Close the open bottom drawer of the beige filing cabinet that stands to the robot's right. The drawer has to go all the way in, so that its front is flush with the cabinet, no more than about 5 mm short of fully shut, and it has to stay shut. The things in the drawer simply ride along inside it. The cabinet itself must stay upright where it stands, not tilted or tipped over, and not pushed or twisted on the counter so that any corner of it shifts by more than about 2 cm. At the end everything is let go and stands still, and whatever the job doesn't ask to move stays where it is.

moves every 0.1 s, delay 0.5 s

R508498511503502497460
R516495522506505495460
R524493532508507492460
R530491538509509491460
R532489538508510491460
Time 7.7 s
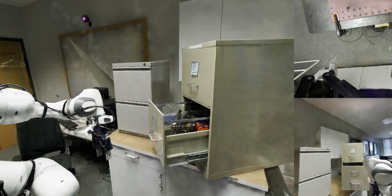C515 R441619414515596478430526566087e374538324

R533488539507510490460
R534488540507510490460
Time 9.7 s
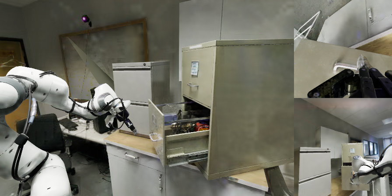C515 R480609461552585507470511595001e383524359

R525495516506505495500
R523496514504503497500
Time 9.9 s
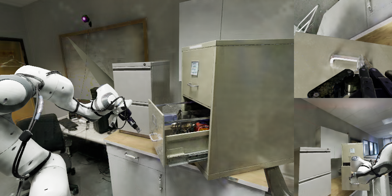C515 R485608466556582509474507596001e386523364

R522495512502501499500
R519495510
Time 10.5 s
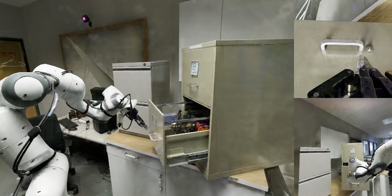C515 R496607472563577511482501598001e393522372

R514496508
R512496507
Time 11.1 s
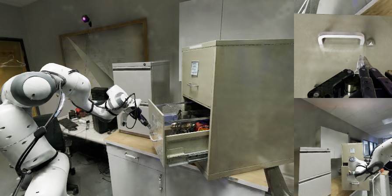C515 R501607474562577511482501598001e398521374

R511496506
R511495505
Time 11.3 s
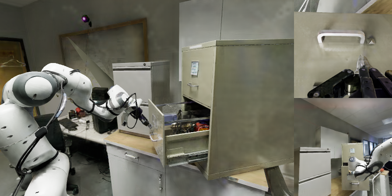C515 R502607474562577511482501598001e399521374

R511494505
R511494504
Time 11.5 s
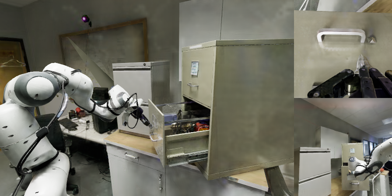C515 R503607474562578511482501598001e400521374

R511494504
R511494504
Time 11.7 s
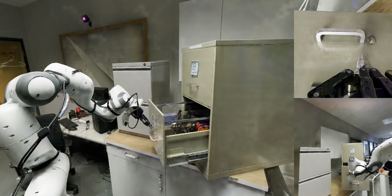C515 R504607475562578511482501598001e400521375

R511494504
R511494504
R514494505
R517494505
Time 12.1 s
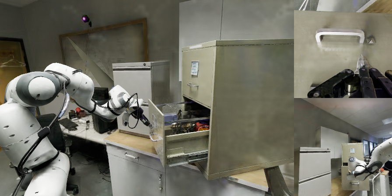C515 R503608475562578511482501598001e401521375

R523494506
R528494507
R535494508
R541494510
R548494511
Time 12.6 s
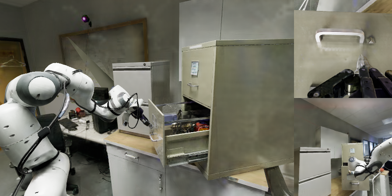C515 R504608475562578511482501598001e401521375

R553494512
R557494513
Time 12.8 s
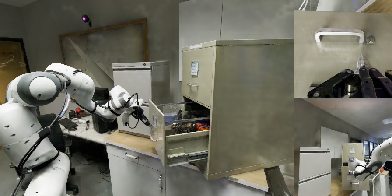C515 R504608475562577511482501598001e401521375

R559494513
R560494514
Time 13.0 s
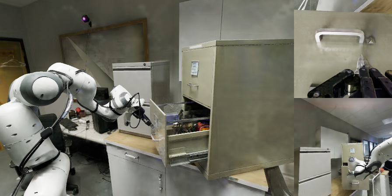C515 R507608476562577511482501598001e404521376

R561494514
R560494514
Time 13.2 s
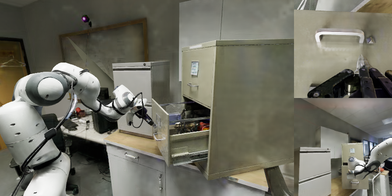C515 R511608476563577511482501598001e407521377

R560494513
R560494513
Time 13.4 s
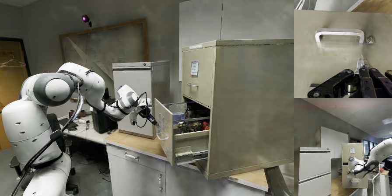C515 R518608478563577511481501598001e414522378

R560494513
R561494513
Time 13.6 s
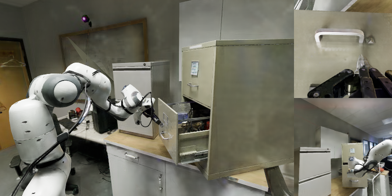C515 R523608479563577511481501598001e418523379

R561494513
R561494513
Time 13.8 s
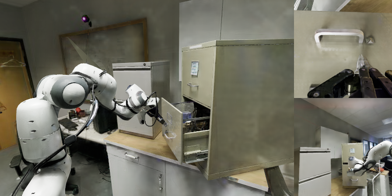C515 R529608480562577511482500598001e424524380

R561494513
R558494512
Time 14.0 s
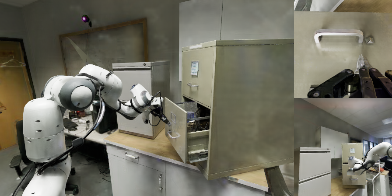C515 R535608481562577511483499599001e429526381

R555494512
R549494510499500497500
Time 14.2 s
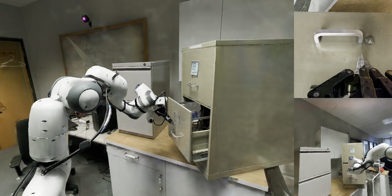C515 R541608483562578512483499599001e435528382

R543494509498500497500
R537494508498499497500
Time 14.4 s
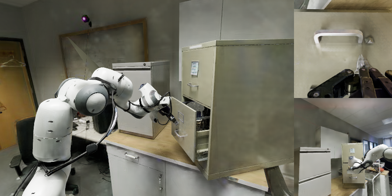C515 R548608484562578512483498599001e440530383

R533494507498499498500
R529494506498499498500
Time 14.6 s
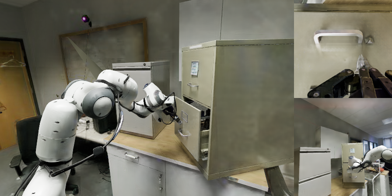C515 R554608485562578512483498599001e444533385

R526494505498499498500
R523494505497499498500
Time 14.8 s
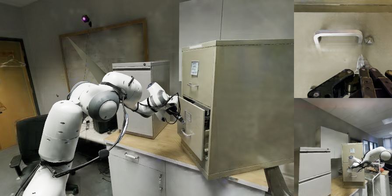C515 R559608486562578512483498599001e448535386

R521494504497499498500
R519494504497499498500
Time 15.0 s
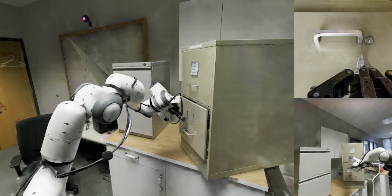C515 R563608487562577513483497599001e451537387

R518494504498499498500
R518494504498499498500
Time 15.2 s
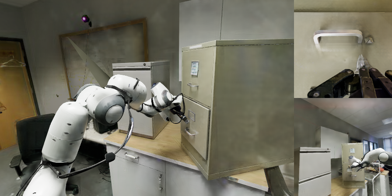C515 R565608487562577513483497599001e452539387

R518494504498499498500
R519494504498499498500
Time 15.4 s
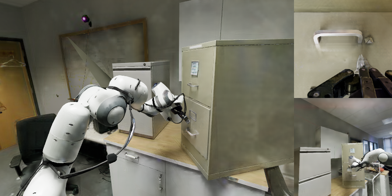C515 R567608488562578513483498599001e454540388

R520494504
R521494504
